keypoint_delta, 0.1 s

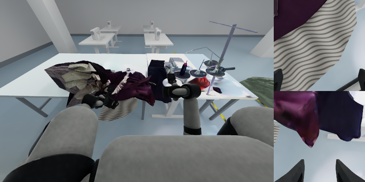R 201 430 425, -6 71 70, 100 1 7, 37. L -188 546 429, 31 79 54, 87 0 -49, 89. Base. Camera 706, 0 70 71, 100 0 0

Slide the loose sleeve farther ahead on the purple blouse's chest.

R500500500504500500495500500 L500500500 B510501500
